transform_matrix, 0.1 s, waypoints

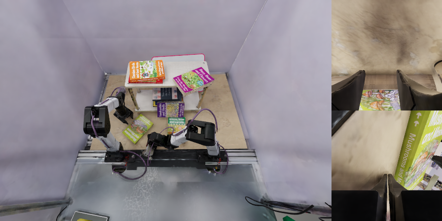R 141 127 11, 25 71 -66, 26 60 75, 0. L 265 282 24, 3 2 -100, 79 -61 1, 50. Camera -176 -3 952, 49 1 -87, 0 -100 -1
right matrix: -0.933 0.261 0.246 0.141 0.357 0.602 0.714 0.127 0.038 0.754 -0.655 0.011; gripper: 0.000
left matrix: 0.612 0.790 0.032 0.265 0.790 -0.613 0.024 0.282 0.039 0.011 -0.999 0.024; gripper: 0.050

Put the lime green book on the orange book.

right matrix: -0.934 0.273 0.230 0.139 0.353 0.605 0.713 0.127 0.055 0.748 -0.662 0.005
left matrix: 0.620 0.785 0.013 0.260 0.784 -0.620 0.023 0.280 0.026 -0.004 -1.000 0.015; gripper: 0.051
